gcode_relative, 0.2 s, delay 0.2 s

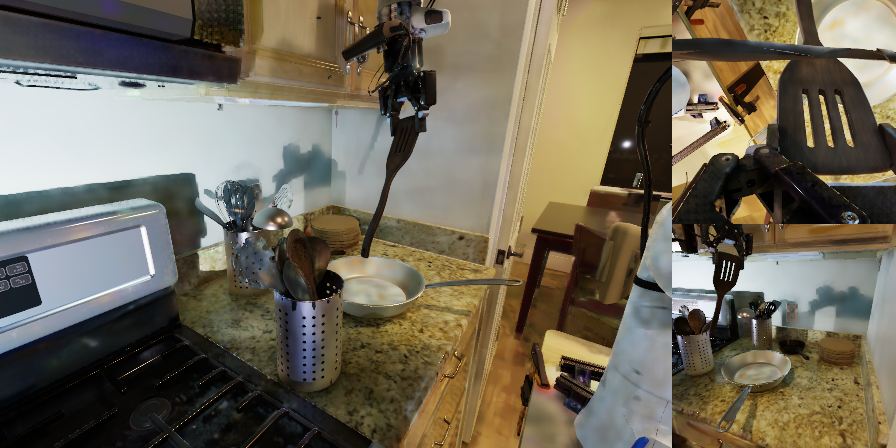R 438 -57 422, -16 -1 -99, 91 -39 -14, 73. Camera 120 567 452, 59 -74 -31, -78 -63 2

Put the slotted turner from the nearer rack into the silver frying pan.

G91 G1 X-1.6 Y-12.1 Z-16.4 A2.3 B-1.9 C-1.3 S32.8
